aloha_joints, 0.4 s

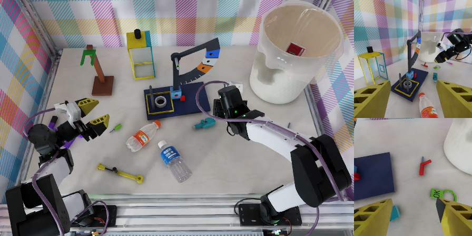R joints 27 84 46 -8 22 22, 372 -190 116, 74 -4 -67, -6 -100 0, 60. L joints 20 66 15 66 73 -14, 277 237 240, 61 -79 7, -79 -61 1, 63. Camera -166 -6 948, 50 1 -87, -1 -100 -1
[0.352, 1.149, 0.263, 1.148, 1.268, -0.251, 0.67, 0.468, 1.462, 0.804, -0.139, 0.380, 0.377, 0.65]

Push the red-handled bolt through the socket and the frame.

[0.352, 1.149, 0.263, 1.148, 1.268, -0.251, 0.68, 0.343, 1.760, 1.131, -0.433, 0.269, 0.452, 0.66]
